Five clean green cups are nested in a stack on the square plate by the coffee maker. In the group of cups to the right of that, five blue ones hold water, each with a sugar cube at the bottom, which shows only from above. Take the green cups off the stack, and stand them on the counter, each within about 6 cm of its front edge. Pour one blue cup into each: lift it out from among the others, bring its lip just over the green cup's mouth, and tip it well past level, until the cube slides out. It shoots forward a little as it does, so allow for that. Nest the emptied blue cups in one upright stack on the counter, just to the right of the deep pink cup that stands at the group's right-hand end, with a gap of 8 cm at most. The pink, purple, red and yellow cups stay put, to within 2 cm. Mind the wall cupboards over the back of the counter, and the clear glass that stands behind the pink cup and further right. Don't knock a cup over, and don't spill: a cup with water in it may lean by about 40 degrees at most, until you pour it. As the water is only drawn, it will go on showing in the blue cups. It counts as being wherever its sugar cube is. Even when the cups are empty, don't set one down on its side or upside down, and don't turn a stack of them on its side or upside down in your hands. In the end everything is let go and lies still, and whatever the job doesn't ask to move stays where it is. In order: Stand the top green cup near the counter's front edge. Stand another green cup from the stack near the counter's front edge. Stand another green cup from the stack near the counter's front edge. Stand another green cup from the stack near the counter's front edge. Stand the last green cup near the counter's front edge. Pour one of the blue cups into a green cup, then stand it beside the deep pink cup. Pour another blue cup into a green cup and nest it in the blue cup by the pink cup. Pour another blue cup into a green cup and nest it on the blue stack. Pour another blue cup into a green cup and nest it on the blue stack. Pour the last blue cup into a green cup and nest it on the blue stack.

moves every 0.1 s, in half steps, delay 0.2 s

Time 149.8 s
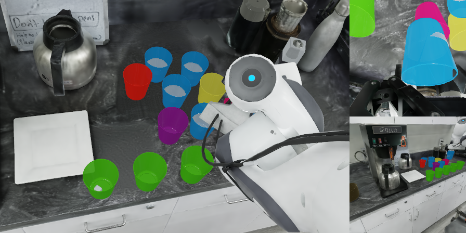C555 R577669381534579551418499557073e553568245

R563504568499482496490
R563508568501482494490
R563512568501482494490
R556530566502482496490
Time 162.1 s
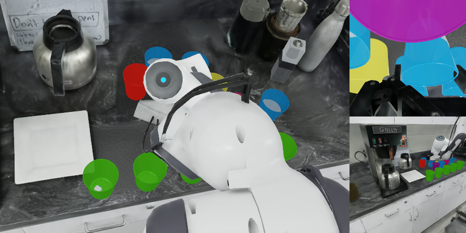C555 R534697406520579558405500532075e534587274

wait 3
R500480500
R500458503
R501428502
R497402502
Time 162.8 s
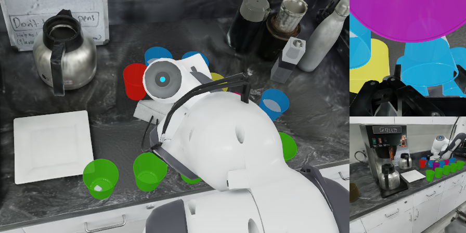C555 R534697405521579558405501533074e534587273

R499384496501494502490
R503380488501494502490
R511388467494494505490
R515400449483494507490
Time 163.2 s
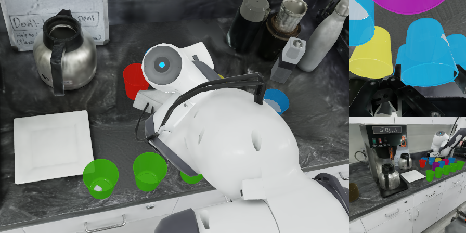C555 R534687406522579557406501534074e536583269

R519420429472494513490
R526434417466492515490
R528454407462492516490
R532468405462492516490
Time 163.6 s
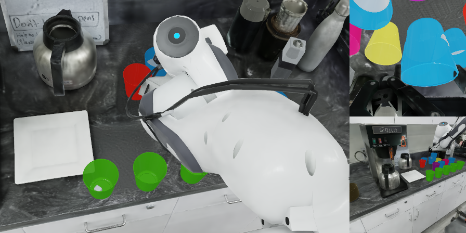C555 R536675399519585549406501535074e542577261

R529478414467480512490
R527482425476466511490
R526482434488454507490
R528482437498446504490
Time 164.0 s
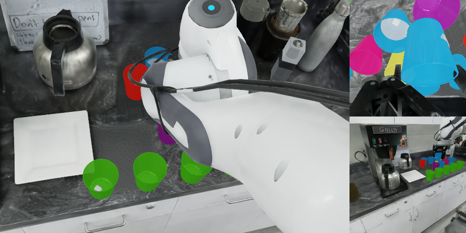C555 R540673384511595529405502531074e546572254

R530480436504442502490
R530478436507442502490
R531476437508440501490
R532476439511440502490
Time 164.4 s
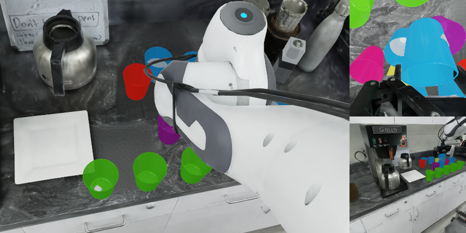C555 R543674374502597523400501507074e549569247

R532476442513442501490
R536476444514442502490
R539476444514442499490
R541476445514442499490
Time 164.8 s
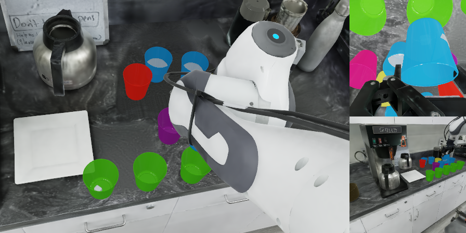C555 R546674363493598521403498477074e551567239

R541476445514442499490
R540474443513442501490
R537474446510446500490
R534474452510452500490
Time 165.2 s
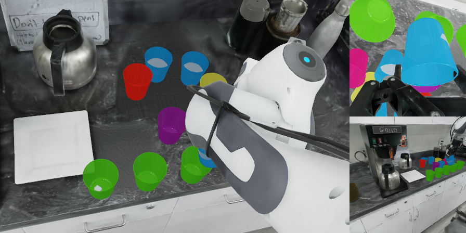C555 R550674353486597520413498450074e553565231

R530474463510460500490
R523474481510474500490
R521476487510478500490
R518476494510480500490
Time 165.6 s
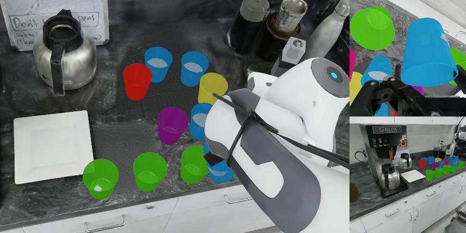C555 R553674344481597516427497431074e555564225

R519476496510482500490
R519476496511482502490
R520476497511484502490
R519476496511484502490
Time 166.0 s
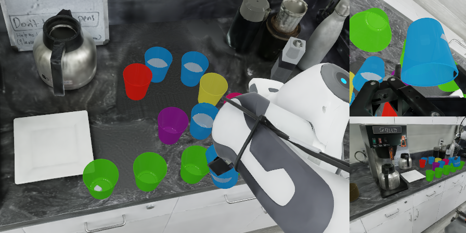C555 R554674340479597514435497424074e555564222

R519476499512486499490
R516476505512490499490
R514476509512494499490
R515476514510498500490
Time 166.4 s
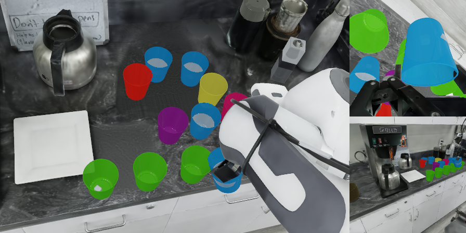C555 R555674338477597513440496420074e556564220

R515476517509498498490
R515478517509500498490
R516476518509500498490
R515478517509500498490
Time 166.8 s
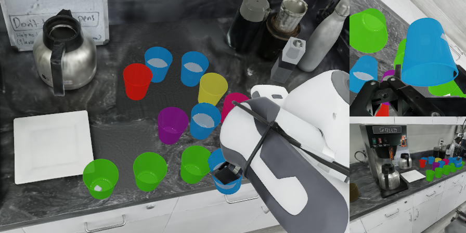C555 R555674337477597512442497419074e556564219

R512482516509500498490
R508490514
R506498511
R503504508
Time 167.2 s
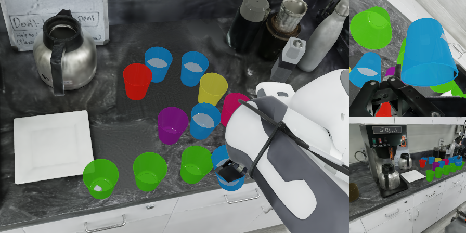C555 R556671338477596516442499419074e557564218

R501506504
R501506502
R501506502
R501506502
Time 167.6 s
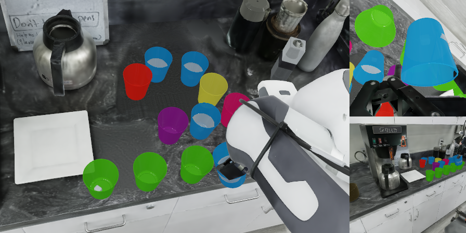C555 R557670339477596517442501419074e557564218

R501506502
R501506502
hold
hold
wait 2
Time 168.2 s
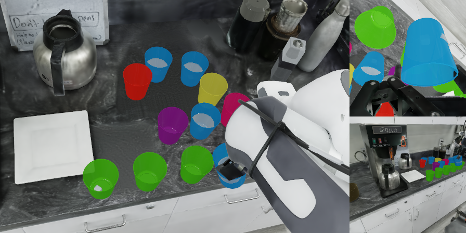C555 R557671339478596517442501419074e556564218

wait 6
R500518500491500487490
R503540500481500474490
R504562502472502461490
R505574504466504458490
R505564504462506456490
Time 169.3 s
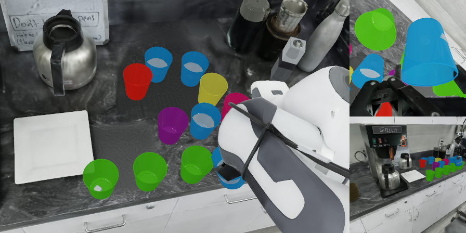C555 R557673339483598514443502418074e556564221

R509548506462506456490
R510526507463508453490
R509510508464508452490
R507502510466508450490
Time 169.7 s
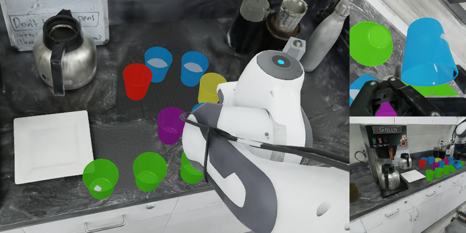C555 R556683339504600498445500417074e552565232

R503498510466506450490
R501496512468506449490
R502494513466506448490
R501492514466506448490
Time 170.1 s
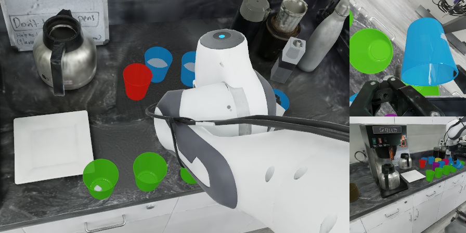C555 R555683339526595482444499417074e549568244

R502490516468506447490
R500490517468506447490
R499488518470506445490
R499488518470506445490
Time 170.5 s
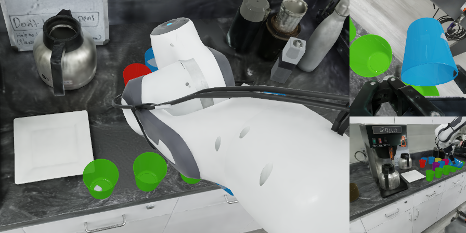C555 R554683340545583467444497417074e544574256

R497486520470504445490
R495486521470504445490
R493486520470504443490
R493486520470504443490
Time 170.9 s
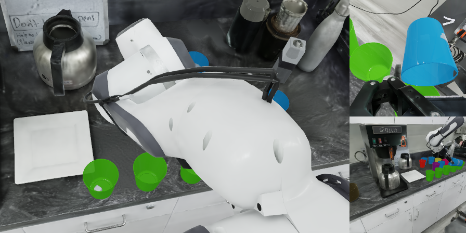C555 R553682340562565455444496417074e537583269

R491486522472504441490
R491476522472504441490
R489462523472502441490
R493464520481502457490
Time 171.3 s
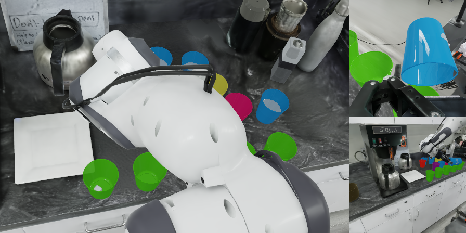C555 R552682341574541447443496418074e529596280

R494470519489502471490
R498474514495502484490
R503470510498502487490
R505470506499502488490
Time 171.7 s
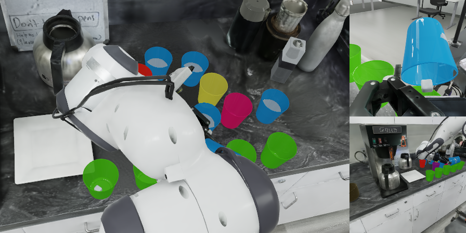C555 R550681343579522444443497418074e523608286

R504472505499500488490
R501480502498500491490
R498490501498498494490
hold
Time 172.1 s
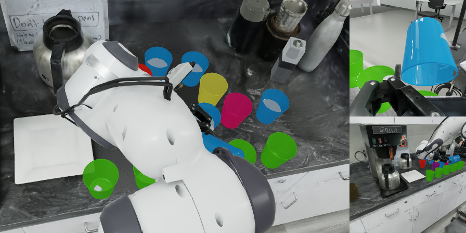C555 R551678344579520442442499419074e522610287

hold
hold
hold
hold
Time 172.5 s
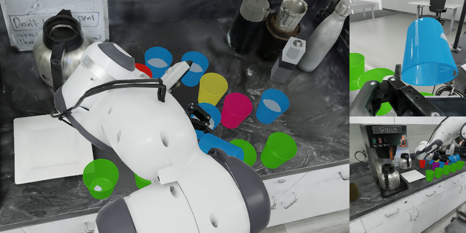C555 R550677344580517443442500418074e521611287

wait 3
R502496499511500514490
R502490499520500527490
R500486497530500540490
R500482490534502550490
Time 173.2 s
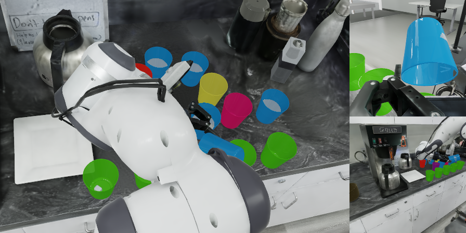C555 R551677345580519444443500418074e522610286

R499480481538502554490
R497482475538504554490
R496484471539504553490
R496486471538504552490
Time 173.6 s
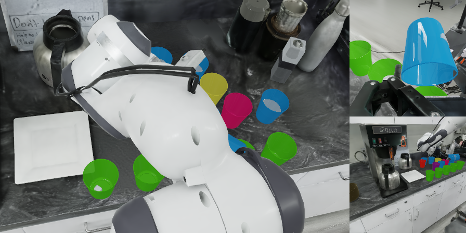C555 R551674349574542448443499418074e527599281

R509482486540504550490
R524476499538506549490
R539480516537508550490
R547488527538510552490
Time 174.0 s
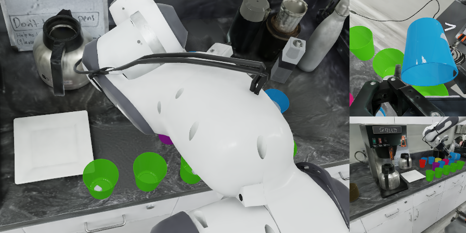C555 R552670350561567457442500418074e536585271

R552500536538512552490
R552506541537512550490
R550508545538514549490
R546508548540514548490
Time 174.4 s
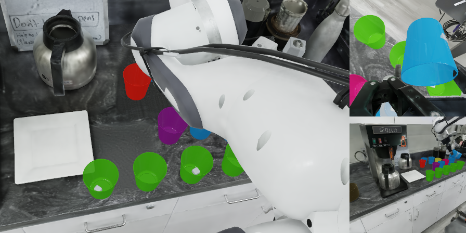C555 R561666357542585468439500421074e545578264

R544504550542514546490
R542502551542514546490
R544498552542514546490
R545496554543514545490
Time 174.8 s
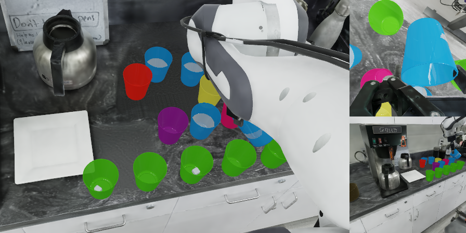C555 R571667366520596482434500425074e551576261

R547494557544514542490
R548494559544514542490
R548492559545516541490
R549492563545516541490
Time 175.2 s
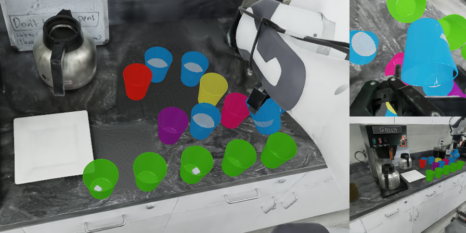C555 R580667375499600500431500428074e557575260

R553494565546516538490
R557496570546518538490
R559500573546518538490
R560500575546518538490
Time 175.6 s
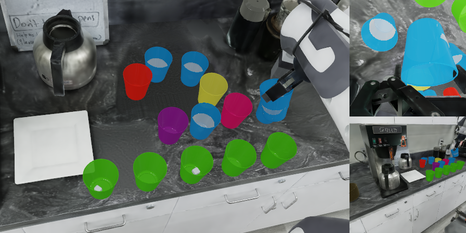C555 R588665384480596522427500432074e562576260

R560508575542516534490
R561514577539516529490
R545532561526514518490
R530546547516510511490
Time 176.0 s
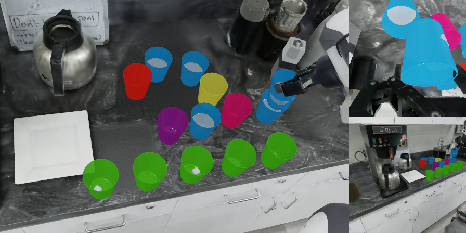C555 R597666392465584541423500436074e567578263

R515556534509508506490
R507560527508508504490
R505562521506510505490
R509562516506510505490
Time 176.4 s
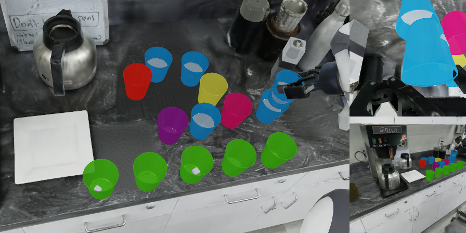C555 R600674397462579547423500437074e572583267

R511556512505510504490
R512538509505510504490
R510530507505510504490
R508524507505510504490
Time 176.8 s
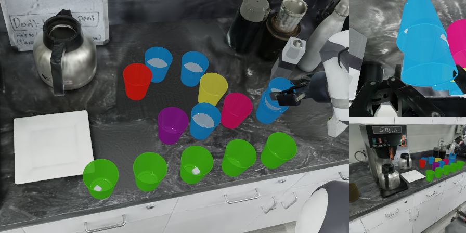C555 R600684398461579548423500437074e573586271

R509524506505510504490
R508524504504508502490
R508522504504508502490
R507520502502510503490
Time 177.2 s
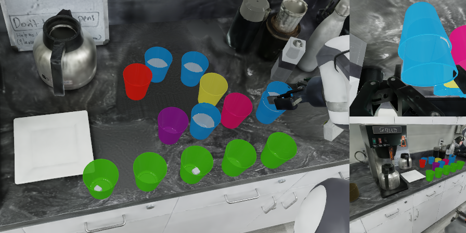C555 R601688399461579548423500437074e574588272

R508518504504510505490
R508518504504510505490
R508514504505510504490
R508508504504510502490
